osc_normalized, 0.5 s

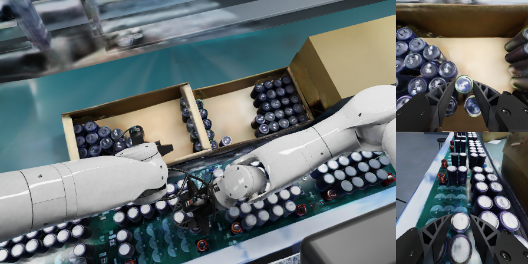R 230 144 58, 0 73 -69, 100 1 0, 35. L 420 185 166, 57 1 -82, 1 -100 0, 42. Camera 98 129 834, 44 -14 -89, -31 -95 0

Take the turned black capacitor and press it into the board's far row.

[-0.003, 0.000, -0.016, 0.000, 0.000, 0.000, 1.00, 0.008, 0.000, -0.024, 0.000, 0.000, 0.000, 0.08]
